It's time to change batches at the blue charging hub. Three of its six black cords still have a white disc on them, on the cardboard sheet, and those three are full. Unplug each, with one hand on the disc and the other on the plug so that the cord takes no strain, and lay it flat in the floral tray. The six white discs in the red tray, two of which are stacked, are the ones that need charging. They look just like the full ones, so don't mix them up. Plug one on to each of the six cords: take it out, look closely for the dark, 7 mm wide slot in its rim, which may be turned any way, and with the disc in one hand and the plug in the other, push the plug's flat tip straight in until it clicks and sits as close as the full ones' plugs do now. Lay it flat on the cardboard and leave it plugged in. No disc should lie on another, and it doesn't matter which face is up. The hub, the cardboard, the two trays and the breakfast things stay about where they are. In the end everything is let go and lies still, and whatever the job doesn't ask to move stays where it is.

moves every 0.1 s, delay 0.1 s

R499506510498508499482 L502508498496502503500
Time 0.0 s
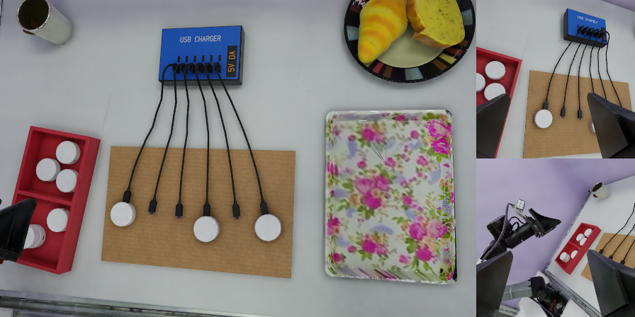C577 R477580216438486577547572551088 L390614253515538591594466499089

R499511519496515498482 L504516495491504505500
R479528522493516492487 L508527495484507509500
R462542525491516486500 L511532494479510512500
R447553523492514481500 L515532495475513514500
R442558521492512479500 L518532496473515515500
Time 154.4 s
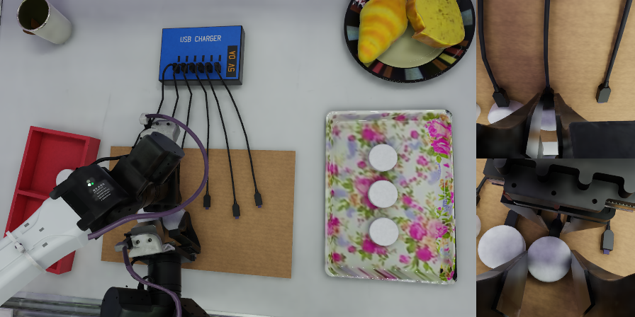C577 R432671245483539591598499519049 L432673254500598518600500496012

L500499505
L500499505
L500499505
L500499505
L500499505
L500499505
L500499505
L500499505
L500499504
L500499504
L500499504
L500499504
L500499504
L501499504
L501499504
L501499504
L501499504
L500499504
R500500500500500500514 L501499503501500499525
R500500500500500500511 L501499503501500499525
R500500500500500500509 L501499503500500499522
R493500498499497503500 L504499505
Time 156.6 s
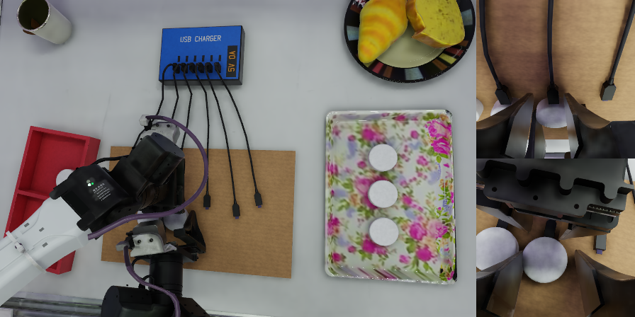C577 R434671246488538592599495515059 L431673253499599516600502495036

R490500496498496504500 L506499507503499498500
R490501496498496504500 L506499507503499498500
R490501496498496503500 L506499507503499498500
R491500496498496503500 L506498507503499497500
R493499495499497502500 L505497506503499498500
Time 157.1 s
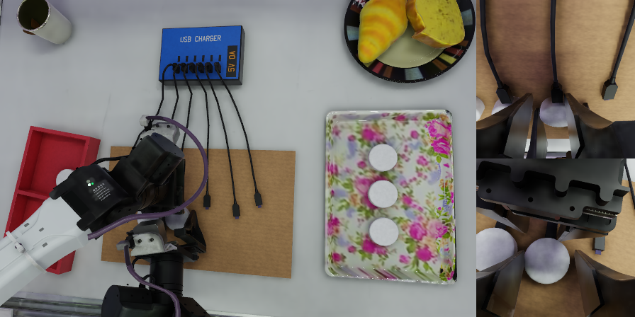C577 R433671246486538591599497517059 L431672254499599517600502495036

R496497495 L503494504502499498500
R499496495 L502492502
R502488493 L498483501502501498500
R504481492500500501500 L496474498503503497500
R515475485500502502500 L484464493502511498500
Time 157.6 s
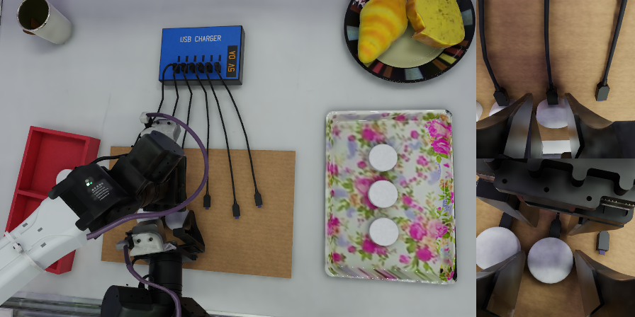C577 R433670246485539591598498518059 L433671255501598519600500494036

R525474480501503503500 L473456489500518500500
R545483471501504502500 L453459483498528503500
R559491467501505501500 L438467477496535506500
R553498471501505499500 L422482471494541510500
R540500479501504499500 L413492468494545512500
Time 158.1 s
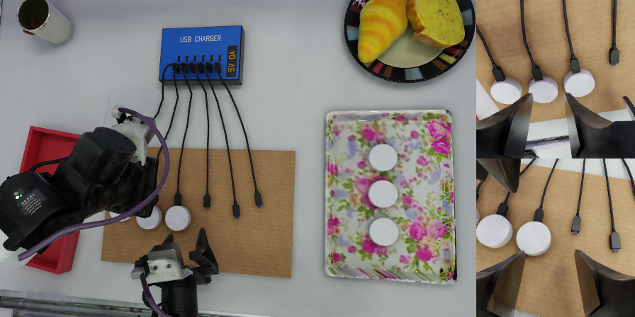C577 R445662235483538591598504517059 L418655254507597523595500468036

R522502489502503498500 L410500466494546513500
R516506494501502496500 L410503465494547513500
R511504497501502496500 L414504466495546512500
R509502498501502497500 L416504468496546511500
R509502498501502497500 L423508471498541510500
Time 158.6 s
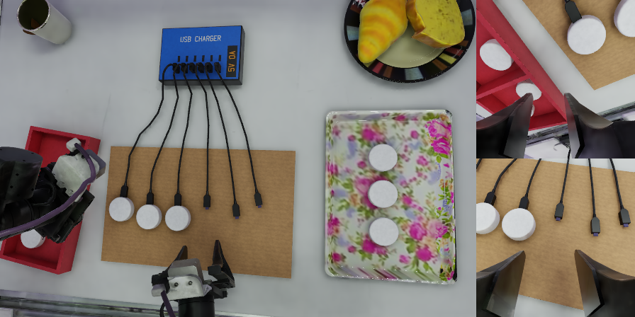C577 R448662233483537591598504517059 L383654247502598519570513430036

R508502498502502497500 L430511473499537509500
R508502498501502497500 L445518476498528506500
R506501499 L456523480499521504500
R504500500 L473524483498512501500
L485524482496504499500
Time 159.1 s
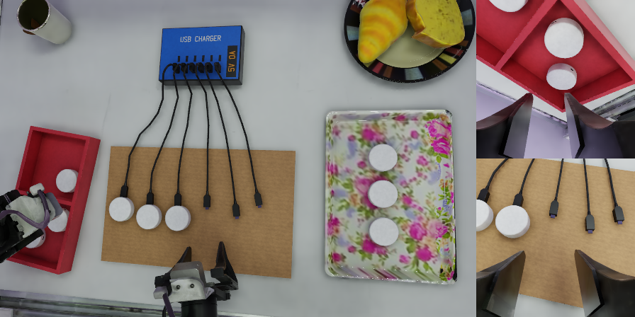C577 R450662232485537592599501515059 L358658238497598519549518415036

L497516487497502498500
L502512491498502497500
L504509493498502497500
L504508493498502497500
L504508492498501497500
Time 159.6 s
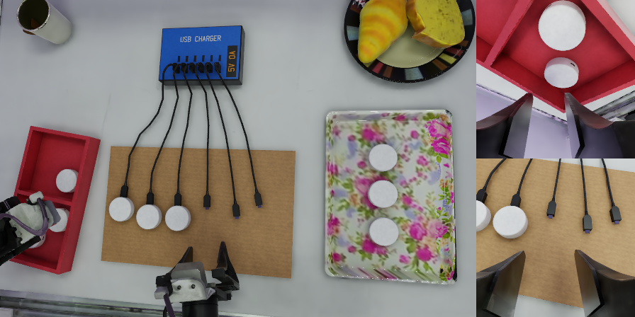C577 R451662232486537592599501515059 L357660237497598519548518414036

L504508492498501497500
L503507493498501497500
L502505496
L502502498
hold
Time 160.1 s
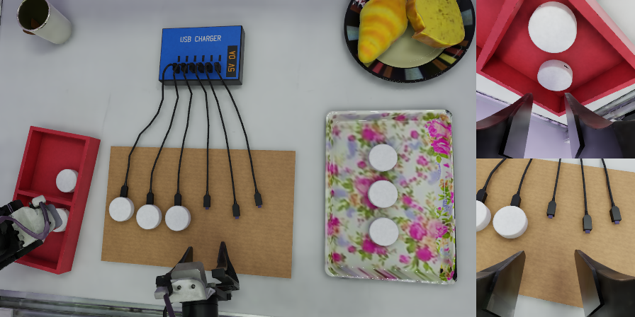C577 R451662232486537592599501515059 L357662235500599517548515414036

hold
hold
hold
L499503501499500500521
L499506501498501500521
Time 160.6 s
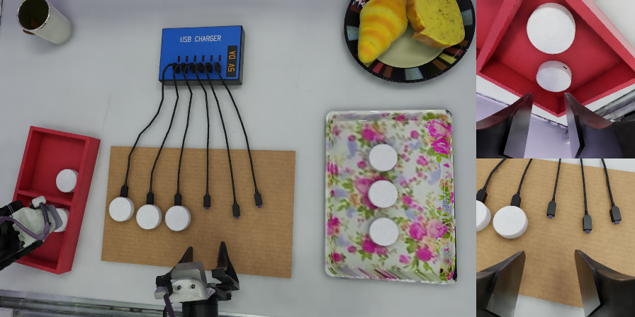C577 R451662232486537592599501515059 L357662235500599517548515414041

L497513501495501500515
L495519500492501500500
L494523499490500499500
L494522498490500499500
L495518498492500499500
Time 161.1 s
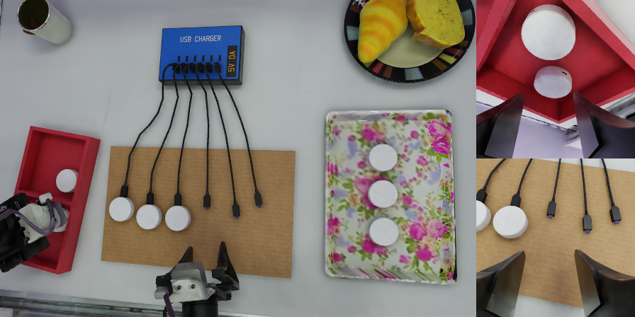C577 R451662232486537592599501515059 L356667235500600509548508412056

L497513498494500499500
L498511498495500500500
L498510498495500500500
L497512497494500499500
L497511496494500499500
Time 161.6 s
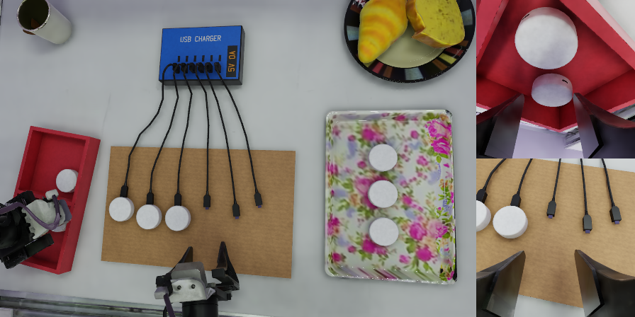C577 R451662232486537592599501515059 L355671235501600504547504412056

L497509496495499499500
L498508496495499500500
L499506496496499500500
L499506496496499500500
L499504496497499500500
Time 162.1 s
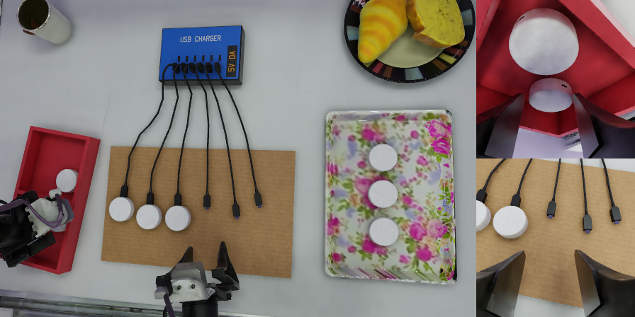C577 R451662232486537592599501515059 L355672235501600502548501412056

L499504496497499500500
L499504496497499500500
L499504496497499500500
L499503496497500500500
L499502497
L500501498
hold
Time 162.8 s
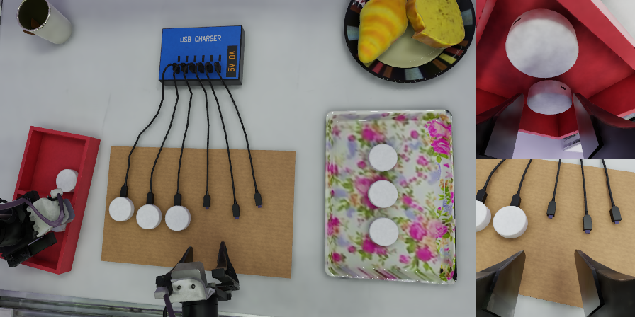C577 R451662232486537592599501515059 L355673234501600500548499412056

hold
hold
hold
L499499500500500500477
L500499500500500500477
L500499500500500500484
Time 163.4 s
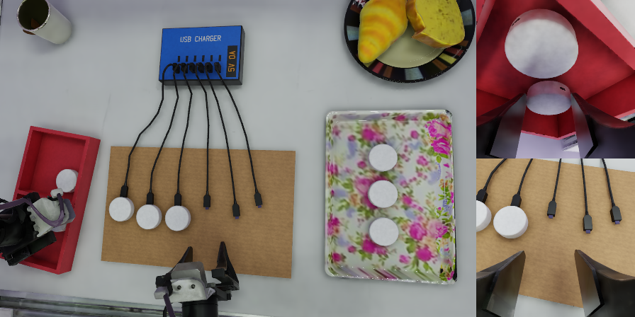C577 R451662232486537592599501515059 L355673234501600500548499412049

L500499500500500500486
L500499500500500500486
L500500500500500500486
L502494499501499500490
L504489498503499500490
L506478498508497501490
L508467499513494502490
L515463498514485502490
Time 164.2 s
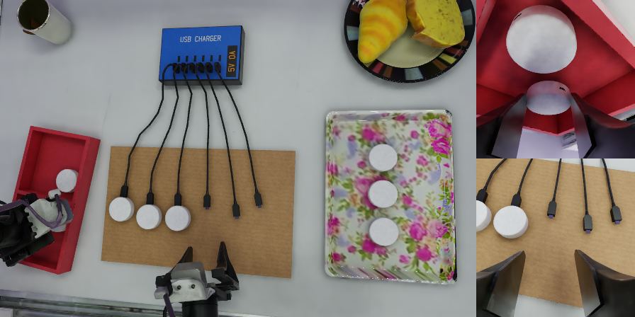C577 R451662232486537592599501515059 L355669235501600506549505413049

L521466496511477502490
L534476495505465501490
L545481498501455500490
L559484505501448499490
L568488508499443498490
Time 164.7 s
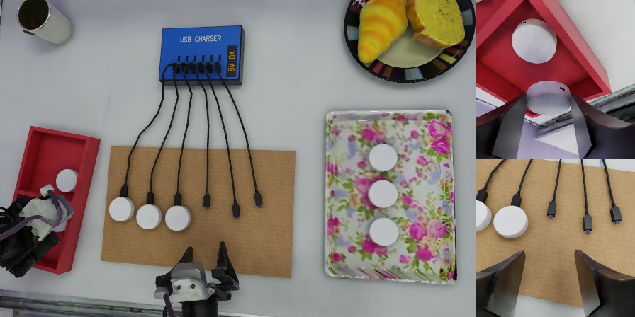C577 R451662232486537592599501515059 L370661233497599512572510432049

L576492508498440498490
L581493508497438497490
L585493510498437497490
L587494510499436496490
L588494511500437495490
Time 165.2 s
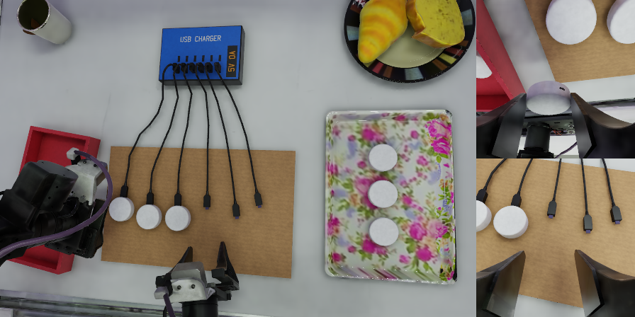C577 R451662232486537592599501515059 L400660237494600503599507485049

L589495510500438494490
L587496512501442492490
L585498513502446492490
L576504511503454492490
L569510511504461492490
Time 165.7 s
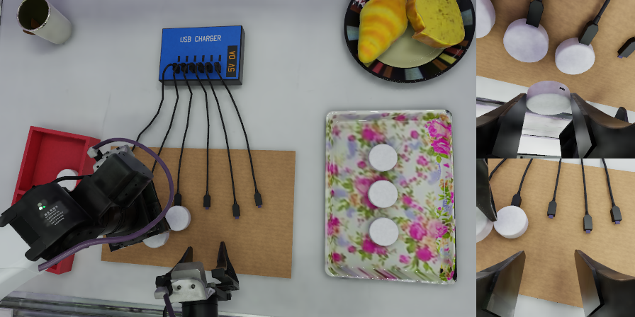C577 R451662232486537592599501515059 L432661239499600501590500544049

L553518508503472495490
L542523508502481497490
L529522507501490498490
L519521503500496500490
L513512504
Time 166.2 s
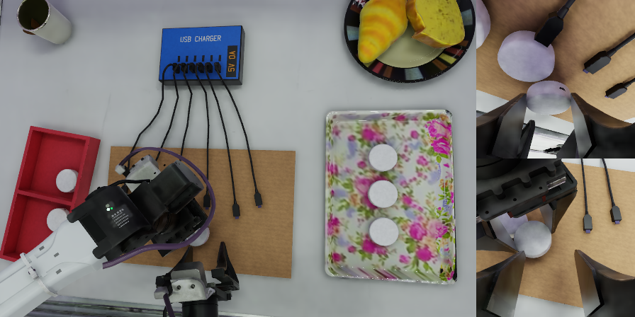C577 R451662232485537592599501515059 L443672238497600499579503561049

L509505505501499499490
L510500505
L509500504
L509500504
L509500504
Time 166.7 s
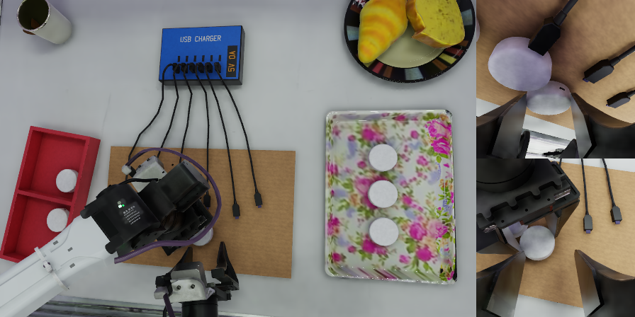C577 R451662232485537592599501515059 L443674238497600498579504561049

L508500504
L508500504
L508500504
L506500503
L504500502
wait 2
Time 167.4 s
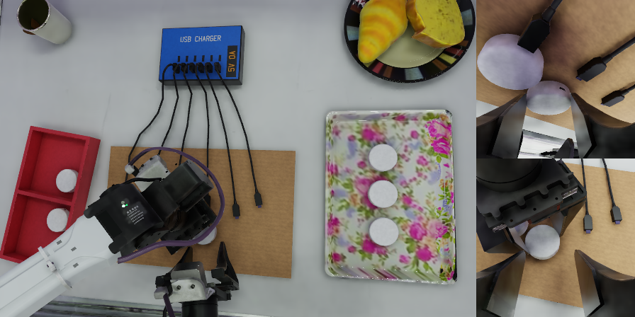C577 R451662232485537592599501515059 L445674238498600499579503562049

hold
hold
hold
hold
hold
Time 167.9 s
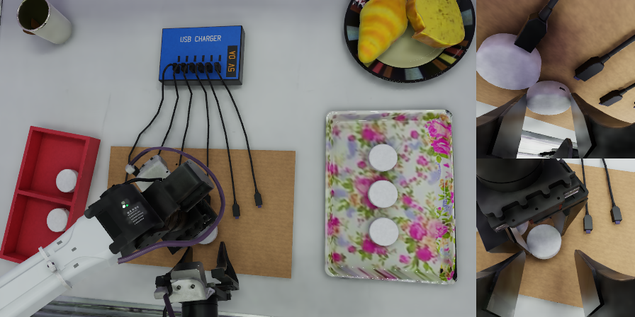C577 R451662232485537592599501515059 L446674239498600499578502562049

R500500500500500500507 L498499500500500501514
R500500500500500500507 L498498499500500501513
R500500500501500500505 L498496499500500500511
R499500500 L498494499
R498500502501499501500 L497487499501502500500
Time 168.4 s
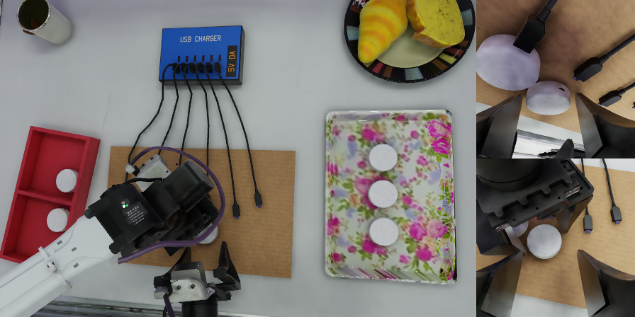C577 R451662232485537592599501515065 L446674239498600500578502562061

R497500504 L495481498502504499500
R496500506 L493476504505515501500
R495502508 L493471509508526502500
R495504509 L497471524512542503500
R496507510 L500474536516554505500
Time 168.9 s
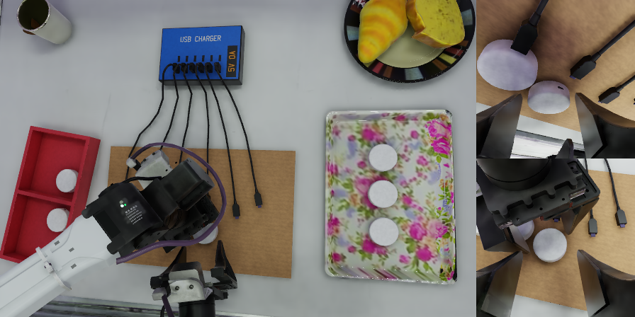C577 R449661233484535592599504516065 L446670242498600506587499549061

R496507510499498497500 L502481539517552506500
R495506509499498497500 L502492537515547507500
R497506508499499497500 L498501523509530506500
R498506507 L499502515505517503500
R500505505499499497500 L499498509503508500500
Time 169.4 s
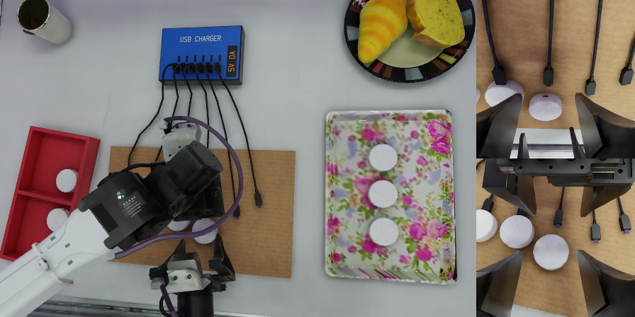C577 R448663236484536592599504516065 L448667252501598520600498505060

R501505504 L499496508503504499500
R500504503 L499496507503503499500
R500504502 L499496506502503499500
R501504502 L499496505502503500500
R501503502 L499496504
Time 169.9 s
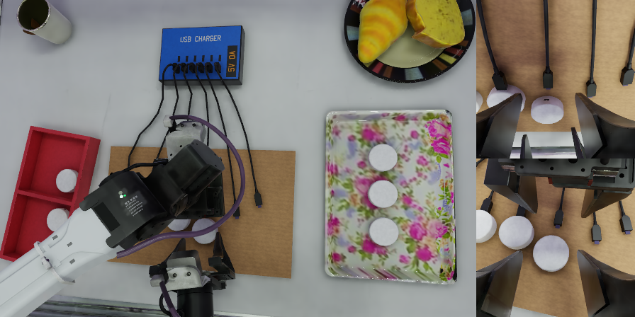C577 R448663236484536592599503516065 L448667253502598521600498501060

R500503502 L499496504
L500496504
L500496503
L500497503
L500497502
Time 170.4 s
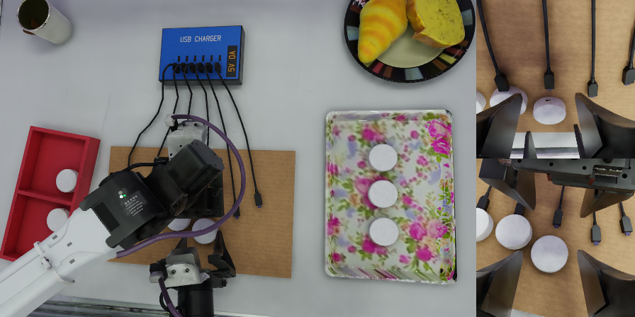C577 R448664237484537591599501517065 L448667253501598522600499499060

L500497502
L501497501
L501498501
hold
hold
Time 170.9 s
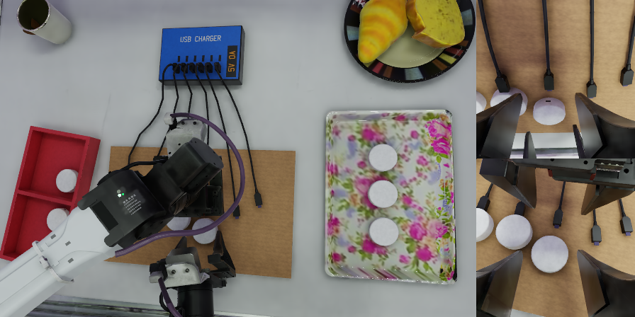C577 R448664237484537591599501517065 L448666254502597522600498500060

hold
R497500501501500502495 L501502500500500500482
R494500503501500503495 L501504500500501500482
R493506505501500503500 L501510501499501501487
R494511506 L501515500
R496511505 L500516500498502502500
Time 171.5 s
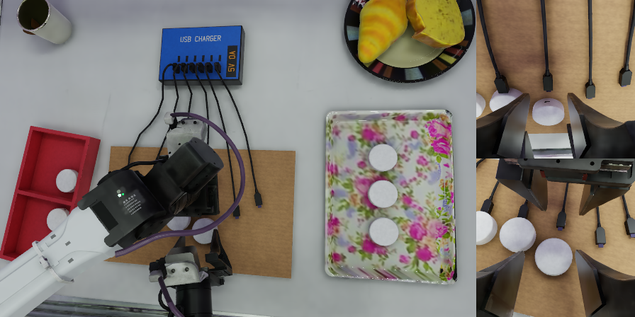C577 R446665238484536592599504516061 L449666254503597523600497500043

R498510504500499499500 L500519499497501503500
R499508503 L498521497496501504500
R500509502 L498522497496501504500
R501511501499499498500 L498520497496501503500
R503512500499499497500 L498517497497501503500
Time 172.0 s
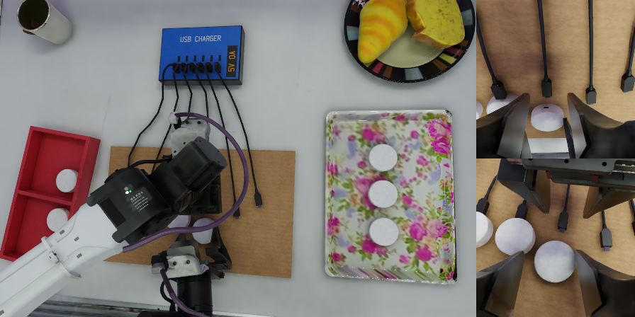C577 R446668240484536592599503516061 L449669254501598522600499499043

R505512500499500496500 L498517497497501503500
R505509500499500496500 L498516497497501503500
R504507499499500497500 L498516497497501503500
R503504499 L498514497497501503500
R503504499 L498513497497501502500
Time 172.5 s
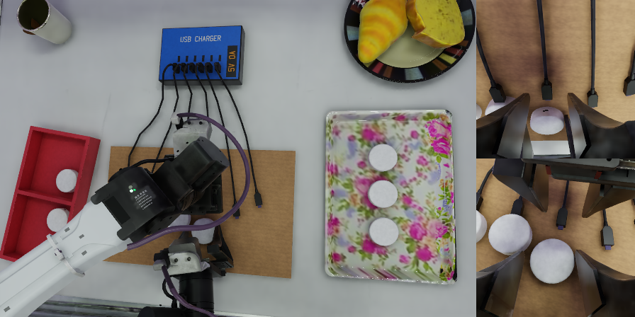C577 R446670240484537592599502516061 L449670254501598521600499499043

R503504499 L498512497498501502500
R503504499 L498512497498501502500
R503504499 L498511497498500502500
R503504499 L497509497498500502500
R503503499 L498506497
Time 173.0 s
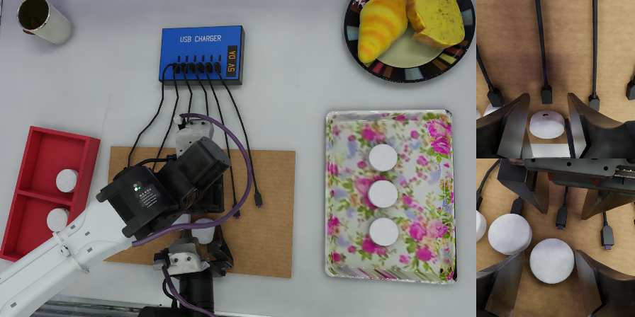C577 R446671240484537592599501516061 L449673254500598520600501499043

R503502499 L498502498
R503502499 L499501498
R502502499 L499501498
R502501499 L499501498
L499501498
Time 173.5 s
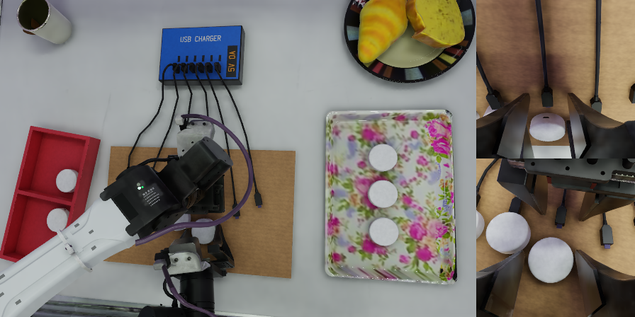C577 R447671240485538591599500516061 L448673254499598520600501499043

L498501498
L498501498
hold
hold
hold
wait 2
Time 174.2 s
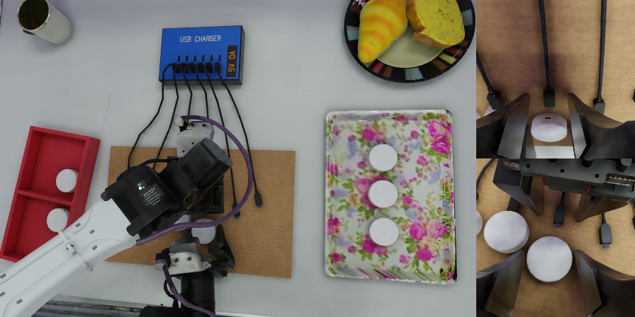C577 R447672239485538591599500516061 L448674254499598519600502499043

hold
hold
R499499500500500500475 L501498500500500500460
R499499500500500500475 L501498500500500500460
R499499500500500500483 L501498500500500500471
R499499500500500500488 L501498500500500500489
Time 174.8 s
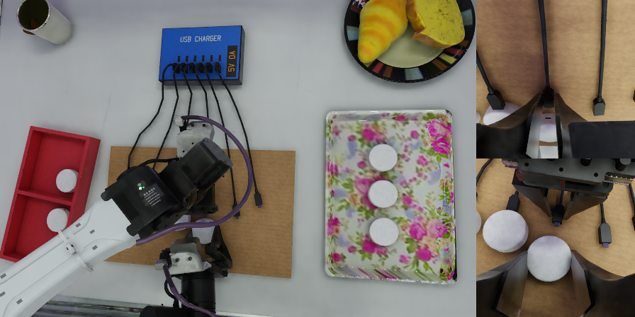C577 R447672239485538591599500516048 L448674254499598519600502499012

R499499501500500500488 L501498500500500500489
R499499501500500501488 L501498501500500500489
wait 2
R500498501500500500490 L502496503503500500490
R501497502 L503495505505500500490
R501497505500501499490 L503495504506499500490
R502497508 L502495504506499499490
R502497509 L503495503505499499490
R501498507501501499490 L503496499503500498490
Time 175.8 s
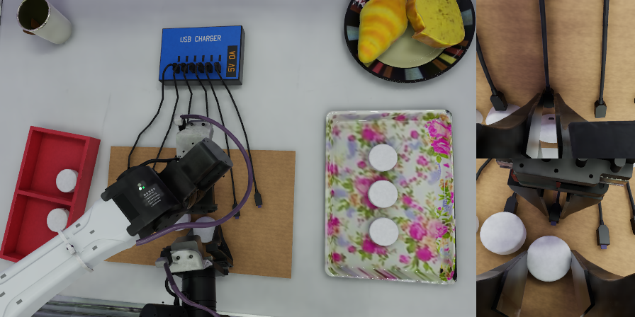C577 R448672241486538591599499515048 L448674255497598522600503499012

R499499505 L502496495501500498490
R498500503 L502496496
R498500502 L502496496
R498500502 L502496496
R498500502 L502496496
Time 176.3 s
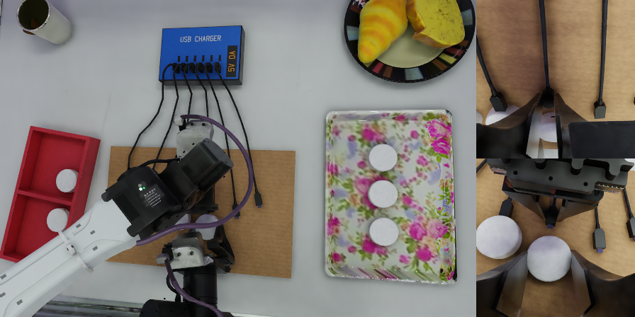C577 R449672241487538591599498515048 L448674255497598522600503499012

R498500502 L502496496
R498500502 L502496496
R498500502 L502496497
R497500502 L503496500
R498500501 L503496501
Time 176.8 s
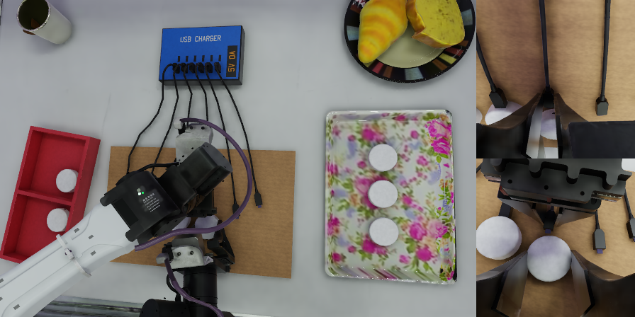C577 R448672242487538592599498515048 L447674253498598522600503498012

L502498502
L501499501
hold
hold
hold
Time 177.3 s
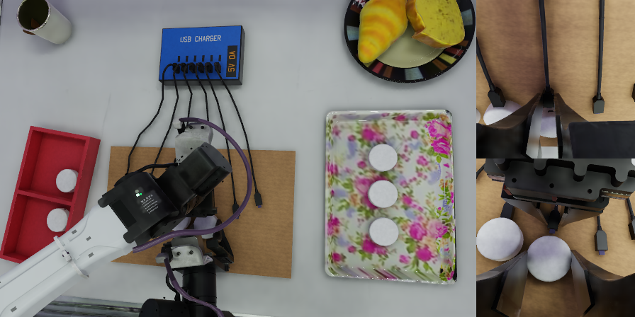C577 R448672242487538592599499515048 L448673253499597523600501499012

hold
L499500499
L499500498498500500490
L499500497
L499499496497500500490
L499500495497499500490
L499500494496499500490
L498500494497499501490
L497500495497500501490
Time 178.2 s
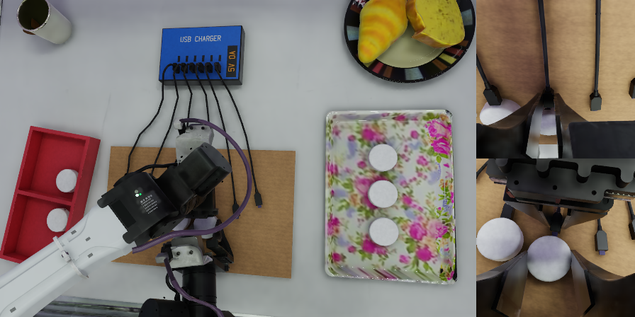C577 R448672242487538592599499515048 L449673252501598521600499499012

L496500496497500502490
L496500496497500502490
L496500496497500502490
L496500496498500502490
L497500497
L497500497
L497500497
L498500497
L498500497
L500500498
hold
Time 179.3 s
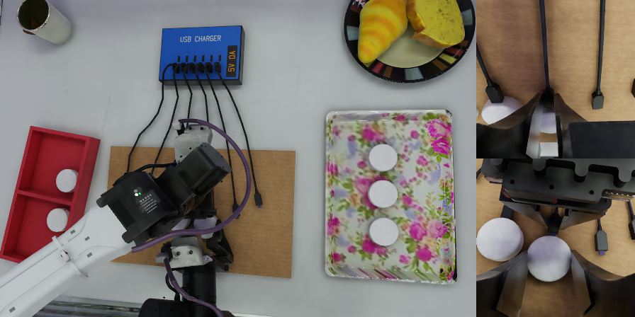C577 R448672242487538592599499515048 L448673252500598520600501500012

hold
R501499501 L500501496498500500490
R501499501500501500490 L501502494497501500490
R501499501 L500502491496501500490
R502499502 L500502489495501500490
R502498503501502501490 L500503486493501500490
R502498503 L500503483492501500490
R503498504 L500503480491502500490
R503497504501503501490 L499503477490502500490
R504497505501503501490 L499503475489502501490
R504497505501503501490 L500503474489503501490
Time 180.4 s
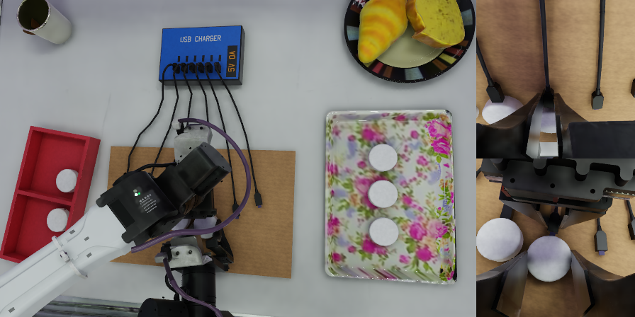C577 R448672242487538592599498515048 L448672252499598520600501500012

R504497505501503501490 L500504474489503501490
R504497505501503501490 L500504475489503501490
R504497505501503501490 L500504475489503501490
R504498505501503501490 L500504475489503501490
R503498505501503502490 L499504475489503501490
R503498504 L499504475489503501490
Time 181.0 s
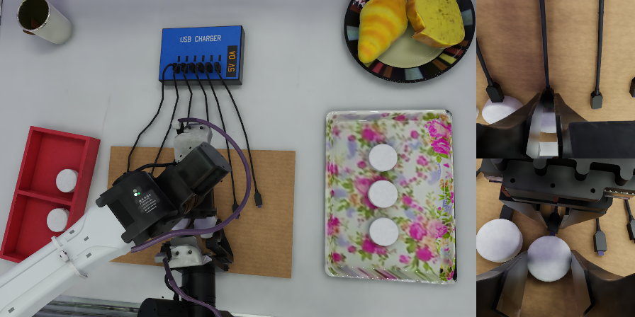C577 R448671242488537592599498514048 L448672252500598520600500500012

R503498504 L499504475490502501490
R503498504 L499504476490502501490
R503498504 L499504476490503501490
R503498504 L499504476490503501490
R503499504 L499504476490503501490
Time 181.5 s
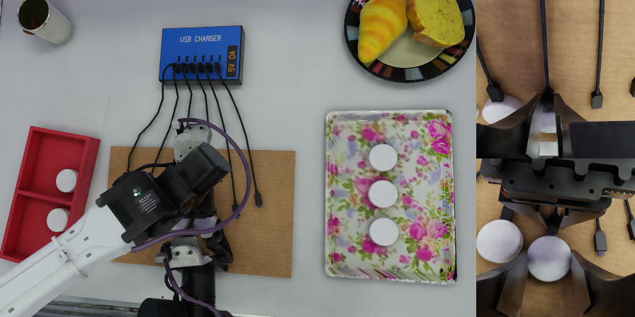C577 R448671242488537592599499514048 L448672252499598520600501500012

R504499504 L500504477490503500490
R504500503500501500490 L500504481492502500490
R504501503 L501504487495502500490
R503501502 L501504493498501500490
R502502500499500499490 L501503499500501500490
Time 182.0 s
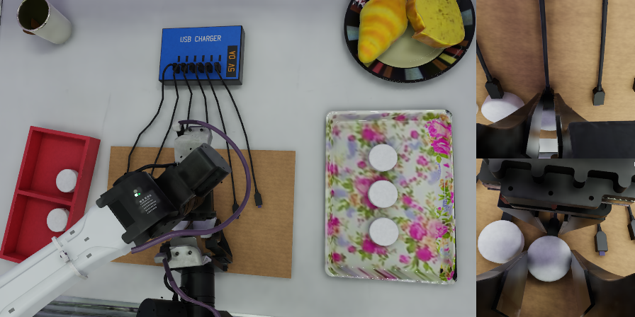C577 R448671242488537592599499514048 L448672251499598518600501500012

R502502500 L501503501
R501502499 L501503505502500500490
R501502499499499499490 L500503508504500500490
R501502499 L500502510505500500490
R501502499 L500502511505500500490
R501502499 L500502511505500501490
R501502499 L500502509504500500490
R501502499 L500503506503500500490
R501502499 L500503505502500500490
R501502499 L500503503501500500490
R501502499 L500503504
R501502499 L500503504
R501502499 L500503504
R501502499 L500503504
R501502499 L500503504
R501502499 L500503504
R501502499 L501503504
L501502504
L501501504
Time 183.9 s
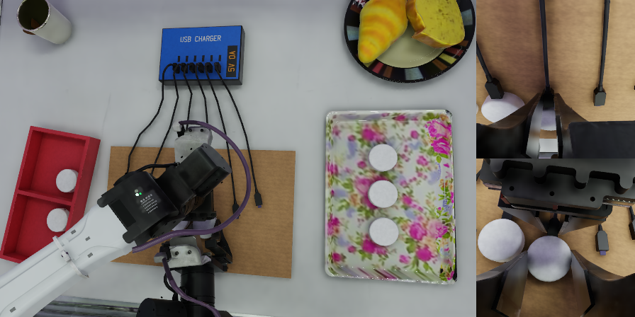C577 R448671242487538592599499514048 L448673251499598517600501500012

L501501504
L501500505
L501500505
L501500504
R501500500500500500514 L501500504502500499525
R501500500500500500512 L501500504502500499525
R500500500500500500510 L501500504502500499522
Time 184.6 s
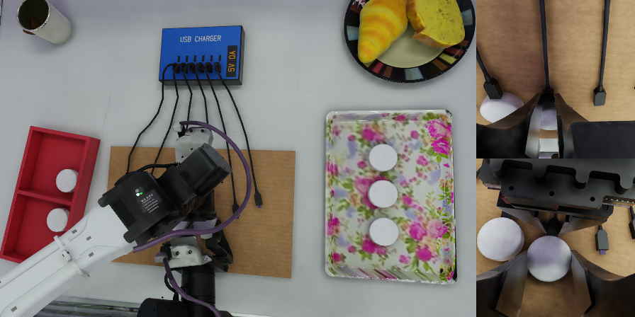C577 R449672243488538592599498513060 L448673249500599514600500499034

R497499498 L499500510505499500500
R496500497 L498500512505499500500
R497500497 L498500512505499501500
R497500497 L498500512505499500500
R498499497 L498499510505499500500
